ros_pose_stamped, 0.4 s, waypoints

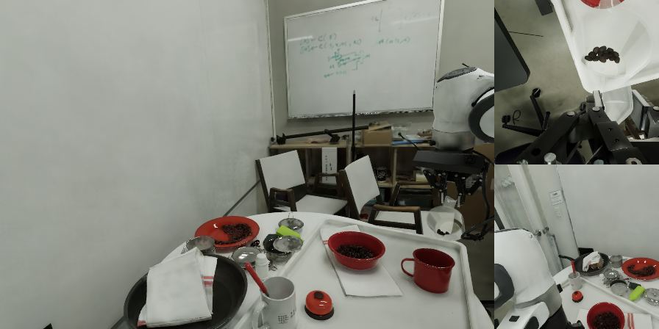R 331 -285 213, -7 -23 -97, 96 -29 0, 27. Camera 388 575 527, 57 -79 -24, -82 -57 -8
pose: {position: {x: 0.3313, y: -0.2848, z: 0.2134}, orientation: {x: 0.798, y: 0.590, z: -0.097, w: 0.071}}
gripper: {position: 0.0269}

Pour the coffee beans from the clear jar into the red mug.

pose: {position: {x: 0.3353, y: -0.2724, z: 0.2141}, orientation: {x: 0.790, y: 0.584, z: -0.149, w: 0.112}}
gripper: {position: 0.0000}
